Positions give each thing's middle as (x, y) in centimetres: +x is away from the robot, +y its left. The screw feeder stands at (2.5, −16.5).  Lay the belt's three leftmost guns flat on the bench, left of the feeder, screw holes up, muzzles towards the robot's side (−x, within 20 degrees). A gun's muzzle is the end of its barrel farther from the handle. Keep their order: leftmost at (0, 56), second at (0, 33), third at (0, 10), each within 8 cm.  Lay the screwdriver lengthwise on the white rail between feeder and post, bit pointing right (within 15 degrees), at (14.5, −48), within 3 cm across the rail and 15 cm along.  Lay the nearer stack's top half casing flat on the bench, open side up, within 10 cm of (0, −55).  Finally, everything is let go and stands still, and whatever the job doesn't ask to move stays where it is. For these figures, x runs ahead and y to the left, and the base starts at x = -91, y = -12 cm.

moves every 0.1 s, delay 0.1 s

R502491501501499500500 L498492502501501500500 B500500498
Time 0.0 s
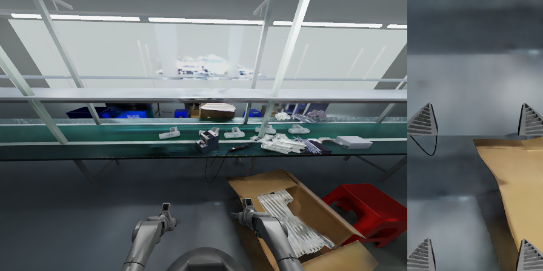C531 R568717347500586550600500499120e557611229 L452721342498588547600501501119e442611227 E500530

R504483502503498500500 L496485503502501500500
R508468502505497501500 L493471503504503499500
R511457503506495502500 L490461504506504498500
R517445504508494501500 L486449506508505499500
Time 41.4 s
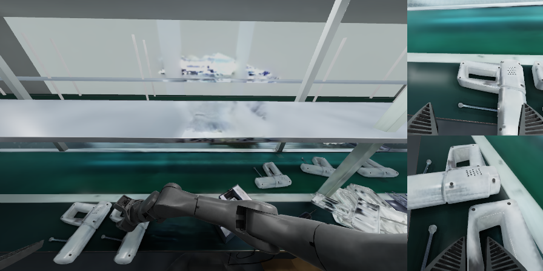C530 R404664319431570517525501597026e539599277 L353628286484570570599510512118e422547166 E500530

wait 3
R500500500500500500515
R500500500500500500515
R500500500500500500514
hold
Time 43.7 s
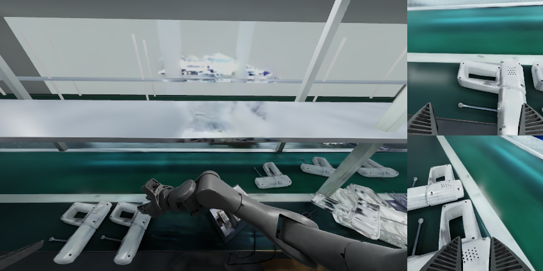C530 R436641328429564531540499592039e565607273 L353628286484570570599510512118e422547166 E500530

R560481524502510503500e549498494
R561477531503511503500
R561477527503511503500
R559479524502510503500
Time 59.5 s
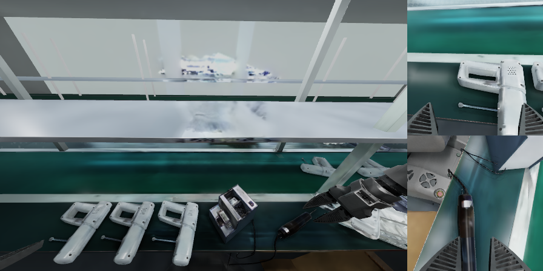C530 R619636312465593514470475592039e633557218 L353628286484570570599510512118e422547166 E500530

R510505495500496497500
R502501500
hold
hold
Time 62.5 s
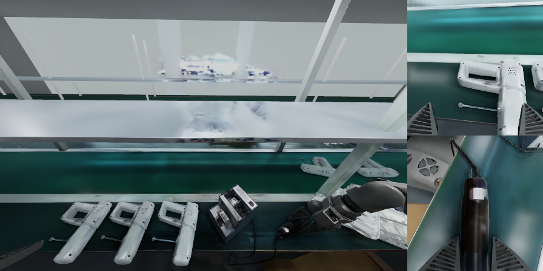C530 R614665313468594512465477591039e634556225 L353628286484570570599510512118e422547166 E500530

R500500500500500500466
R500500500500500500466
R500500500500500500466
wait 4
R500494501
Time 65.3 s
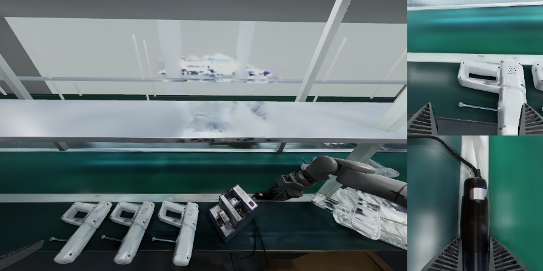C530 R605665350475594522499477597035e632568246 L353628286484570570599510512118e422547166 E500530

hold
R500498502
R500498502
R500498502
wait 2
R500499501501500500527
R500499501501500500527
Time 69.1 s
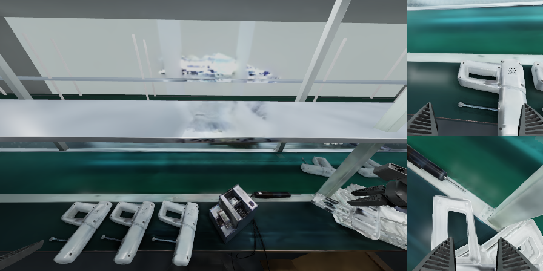C530 R676631324487592537582489557060e633560227 L353628286484570570599510512118e422547166 E500530

hold
R499505500499498502486
R498511501498497503486
R497521506496495503494
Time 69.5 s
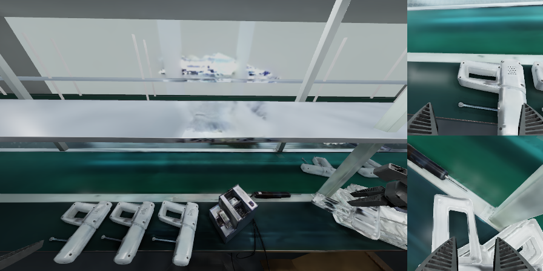C530 R676633324485592536581491557049e634560229 L353628286484570570599510512118e422547166 E500530

R495528510496494503500
R498523513498495501500
R500517514e501493517
R499512512
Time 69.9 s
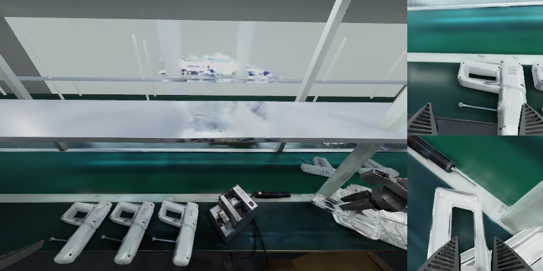C530 R674645326479593530578498562046e634558237 L353628286484570570599510512118e422547166 E500530

R499512505
R499509503
R499505504
R500501504
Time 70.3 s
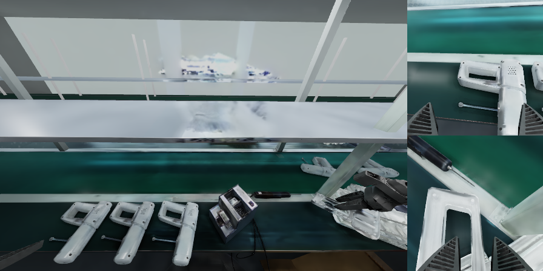C530 R673649328479593530578497563046e634557239 L353628286484570570599510512118e422547166 E500530

R500500502e499505503
Re499505502
R499499502
hold
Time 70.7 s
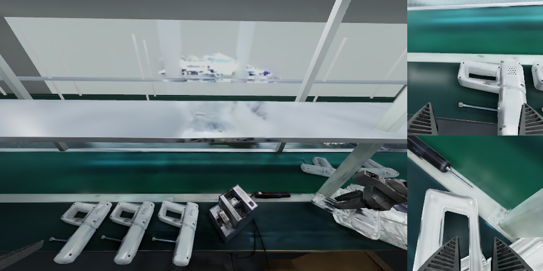C530 R673649329480593531578496563046e634558239 L353628286484570570599510512118e422547166 E500530

hold
hold
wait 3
R500500499500500500460
R500500499500500500460
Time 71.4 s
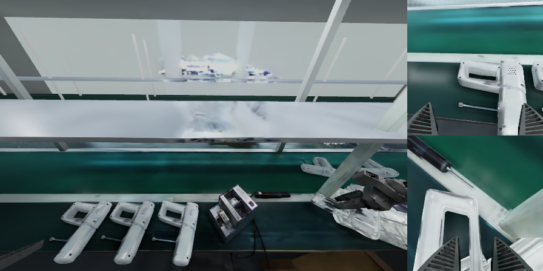C530 R673649329479593530578497563036e634558239 L353628286484570570599510512118e422547166 E500530

R500499501500500500474
R500499501500500500484
R500499501500500500484
R500500500500500500484
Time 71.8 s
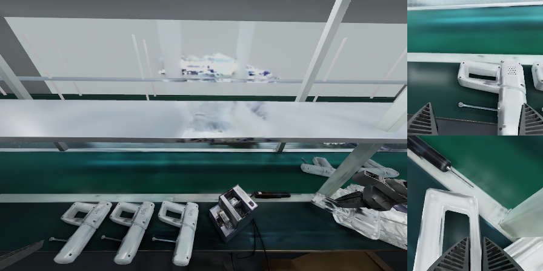C530 R673649329479593530577497563017e634558239 L353628286484570570599510512118e422547166 E500530

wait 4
R499497500
R499493499
R496486497
R492482495
R479488491499504501490
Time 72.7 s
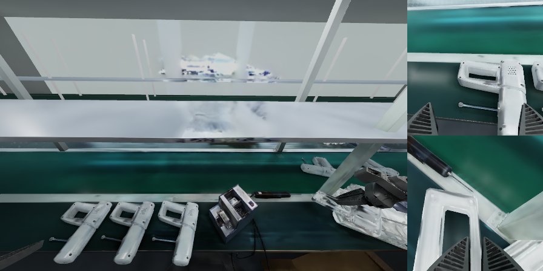C530 R672644330480593531577496563017e634558237 L353628286484570570599510512118e422547166 E500530

R469494489500507501490
R456503486500509501490
R448506485501511501490
R441506485501512502490
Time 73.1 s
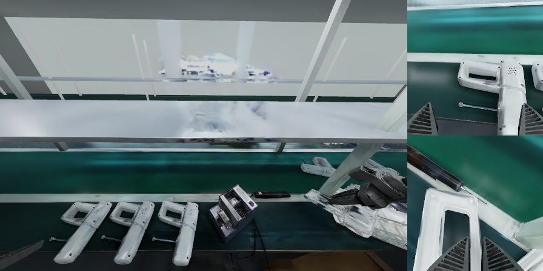C530 R658641327482592534583496555017e632562225 L353628286484570570599510512118e422547166 E500530

R437505486501513502490
R441508489502512501490
R444511491502511501490
R458523493502509501490
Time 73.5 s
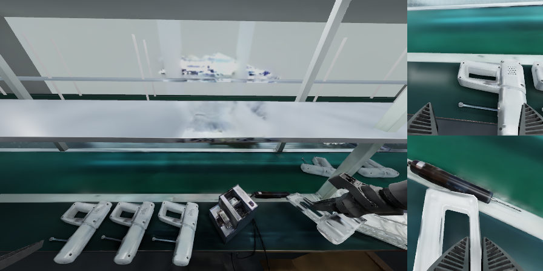C530 R633645322486591538592497540017e626570213 L353628286484570570599510512118e422547166 E500530

R471531497503506501490
R486532500503504501490e485514488
R495529502e492505491
R501523500
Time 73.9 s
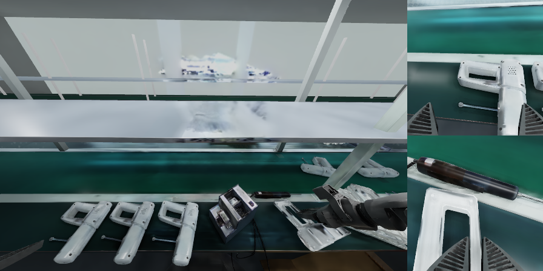C530 R622657320488590541595498532017e619580208 L353628286484570570599510512118e422547166 E500530

R502517500
R503512501
R503509501
R503504503
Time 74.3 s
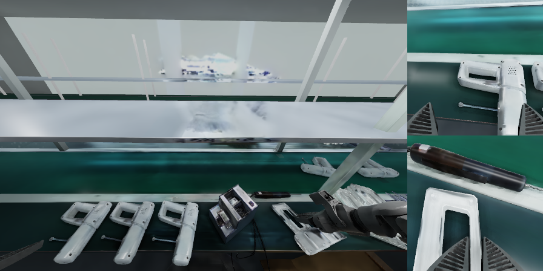C530 R622664319488590541595498532017e618581207 L353628286484570570599510512118e422547166 E500530

R502500503
R502499503
R502499502
R501499502
R501499502
R501499502
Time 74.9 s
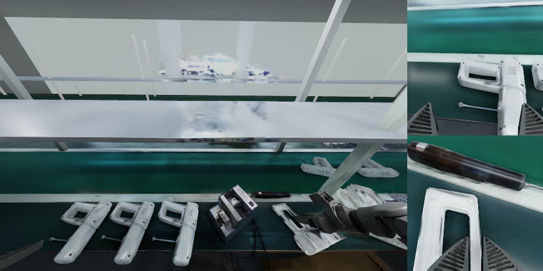C530 R623665320488590542595498532017e617581207 L353628286484570570599510512118e422547166 E500530

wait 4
R500500500501500500525
R500500500501500500525
R500501499500500500522
hold
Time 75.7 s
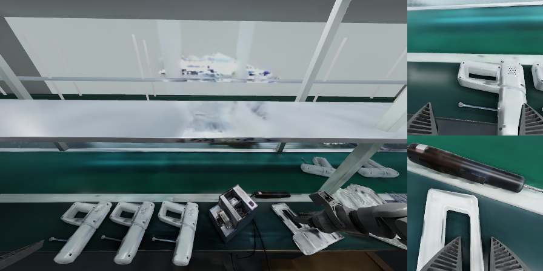C530 R623665320488590543595497532039e617581206 L353628286484570570599510512118e422547166 E500530

hold
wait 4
R500496498
R500492496
R502483494
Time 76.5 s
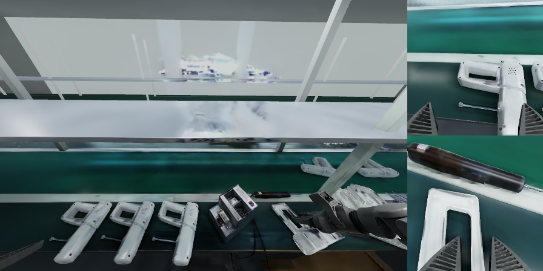C530 R623664320488590543595497532040e617580206 L353628286484570570599510512118e422547166 E500530

R502477491
R502467486
R502460482
R502461480
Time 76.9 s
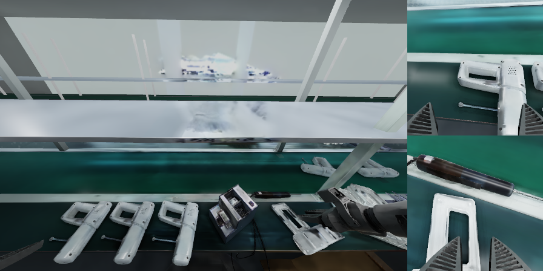C530 R625652317489589543595496532040e618577203 L353628286484570570599510512118e422547166 E500530

R501464481e507477488
R500474486e507479491
R501484489
R501492494
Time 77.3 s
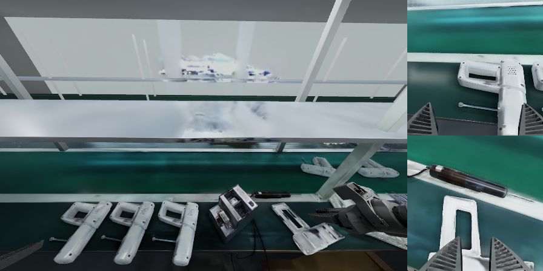C530 R626639311488590543595497532040e620570199 L353628286484570570599510512118e422547166 E500530

R499497497
R499499499
R499498499
R499498499
hold
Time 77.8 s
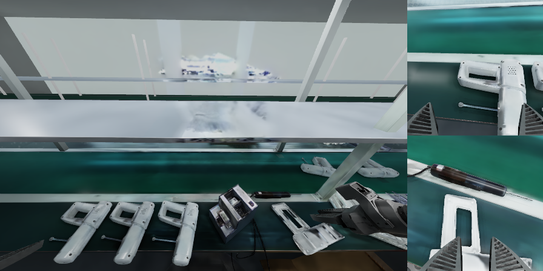C530 R626638310488590543595497532040e621569198 L353628286484570570599510512118e422547166 E500530

hold
hold
hold
hold
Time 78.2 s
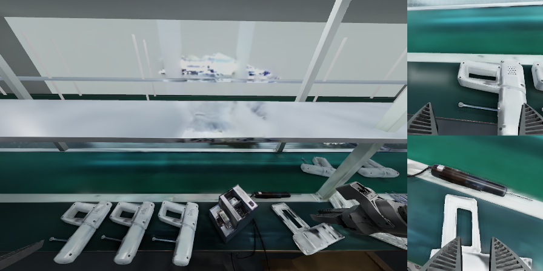C530 R626638310488590543595497532040e621568198 L353628286484570570599510512118e422547166 E500530

hold
hold
hold
hold
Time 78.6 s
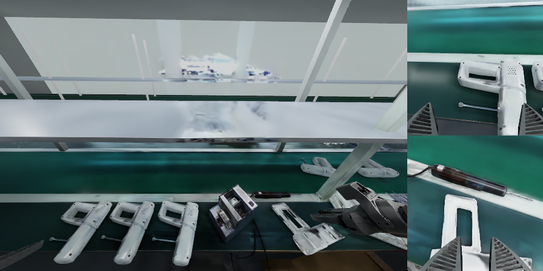C530 R626638310488590543595497532040e621568198 L353628286484570570599510512118e422547166 E500530

hold
hold
hold
hold
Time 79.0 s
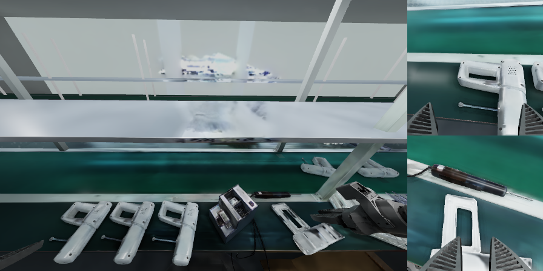C530 R626638310488590543595497532040e621568198 L353628286484570570599510512118e422547166 E500530

done
